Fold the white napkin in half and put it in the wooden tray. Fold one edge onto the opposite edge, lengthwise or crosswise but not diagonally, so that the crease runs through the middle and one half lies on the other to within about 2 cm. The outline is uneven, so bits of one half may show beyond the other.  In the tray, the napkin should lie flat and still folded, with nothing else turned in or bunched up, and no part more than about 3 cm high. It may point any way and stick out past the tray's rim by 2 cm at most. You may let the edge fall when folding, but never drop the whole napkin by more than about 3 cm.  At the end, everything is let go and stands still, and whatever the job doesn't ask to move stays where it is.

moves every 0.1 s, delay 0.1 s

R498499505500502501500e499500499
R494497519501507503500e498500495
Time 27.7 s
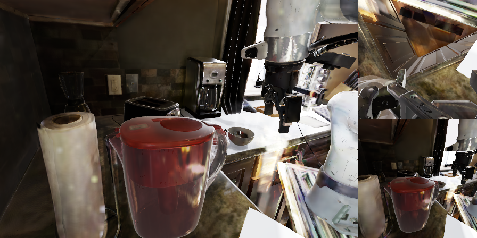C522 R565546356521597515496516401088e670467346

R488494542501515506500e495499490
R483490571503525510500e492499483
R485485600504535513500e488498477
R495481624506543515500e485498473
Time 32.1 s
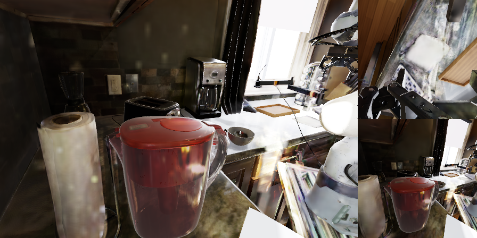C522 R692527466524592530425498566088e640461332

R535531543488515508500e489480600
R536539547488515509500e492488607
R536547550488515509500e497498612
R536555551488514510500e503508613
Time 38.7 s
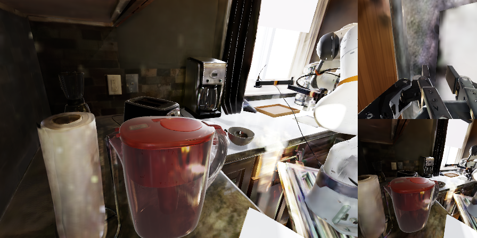C522 R733601498500600501465499594030e656487418

R499506498
R499506497
R498505497
R498505497
R498505497
R498505497
R498505497
R498505497499500500470
R498505497499500500470
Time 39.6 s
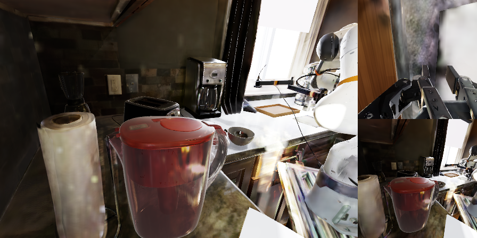C522 R733601498500600501465499594028e656487418

R499506497499500500472
R499506495499500500482
R499506494499500500491
R499506494499500500492
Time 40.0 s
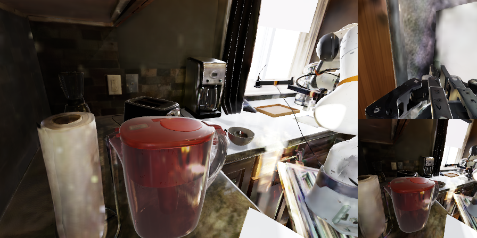C522 R733601499500600501464499593009e656488418

R499506494499500500492
R499506494
R499506494
R499506494
R499506494
R498500495
R498493496
R497482497
R497471498499499500492
R494459502498498500492
R491448504498497501492
R488442507498495501492
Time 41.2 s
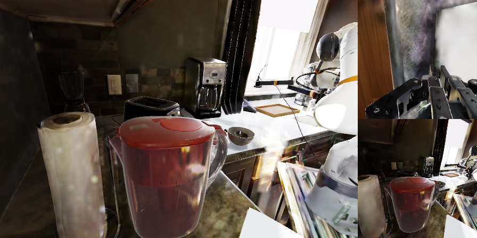C522 R733596502500600502463498593009e656487418

R486441509497494500492
R482447515497493500492
R479455520497493499492
R477467525497493499492
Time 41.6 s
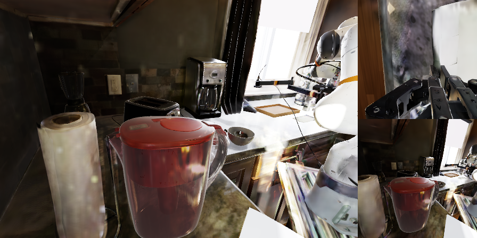C522 R729583509499600503457497590009e655486417

R477477529497493499492
R478489531496493499492
R481498533496493498492
R484508532496493498492
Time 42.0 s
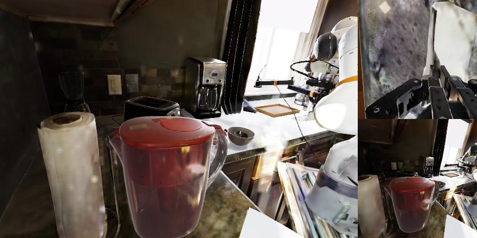C522 R722580519498600503450496587009e654490420

R486514531496494498492
R489518525496495498492
R492517520497497498492
R494513515497498498492
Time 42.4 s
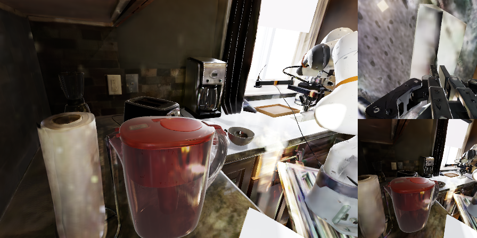C522 R718589528498600502445497584009e655499426

R496503509498499498492
R497499507
R497497505
R497496504
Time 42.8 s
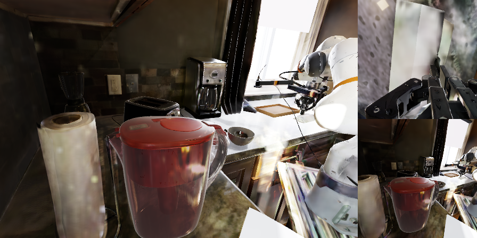C522 R717594531499600501444498583009e656504428

R496496504
R497496503
R497496503
R497496504
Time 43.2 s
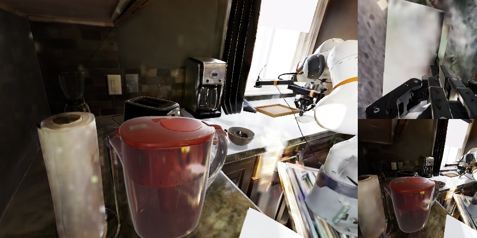C522 R716597532499600501443498582009e656507429

R497496504
R497493503499502499514
R498490503499502499514
R498488502499503499514
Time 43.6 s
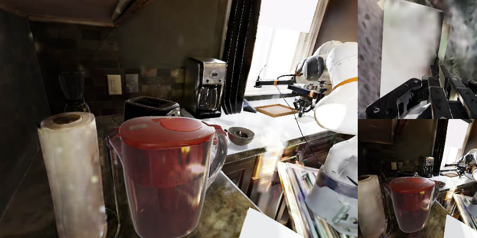C522 R716599533499600501443499582017e657508430

R498487501499503499505
R498486500499503499500
R498486499499503499500
R498488498
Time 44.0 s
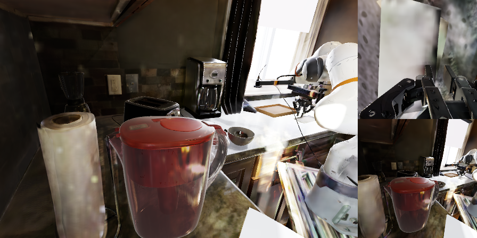C522 R716598534499600501443498582023e657509430

R498491496
R499493495
R499495495
R499497496
